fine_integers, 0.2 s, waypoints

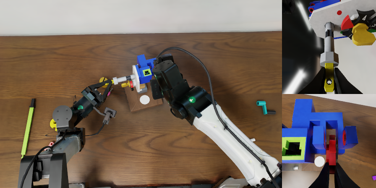R 380 -36 254, 68 16 -72, 22 -98 -1, 7. L 370 143 249, 68 -72 11, 24 7 -97, 11. Camera 50 42 932, 38 -1 -93, -3 -100 0
38046,-3625,25419,-28124,-3063,-11334,742,36993,14279,24857,-4494,16617,-17024,1092

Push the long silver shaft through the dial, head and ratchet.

39027,-3578,26033,-27937,-3397,-11455,0,37006,14281,24865,-4495,16616,-17026,0
